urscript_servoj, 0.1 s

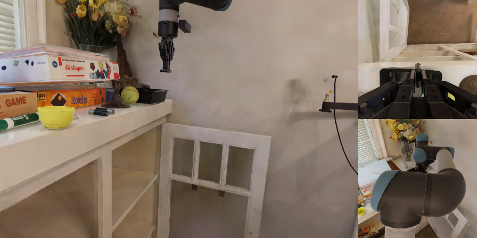R joints -239 -51 67 -106 -90 137, 497 -567 147, -1 0 -100, 28 96 0, 9. Camera 458 325 103, -2 -98 -18, -100 1 6
servoj([-4.1697, -0.8896, 1.1732, -1.8473, -1.5742, 2.3929])
rq_move(228)

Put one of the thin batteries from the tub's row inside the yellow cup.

servoj([-4.1819, -0.9997, 1.2782, -1.8477, -1.5670, 2.3531])
rq_move(255)
